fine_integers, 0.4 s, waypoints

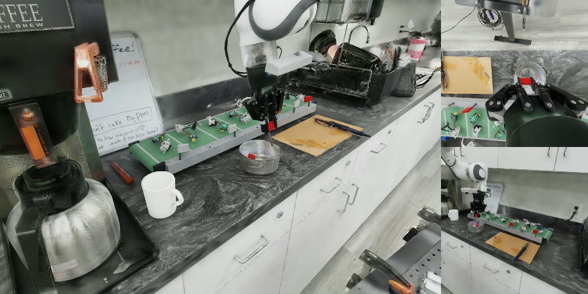R 526 180 126, -21 -10 -97, -18 98 -7, 30. Camera 46 625 425, 75 -45 -49, -52 -86 -1
52630,18006,12594,2583,-29067,1272,3044

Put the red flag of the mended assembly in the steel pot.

53900,19752,6513,3778,-28021,600,0
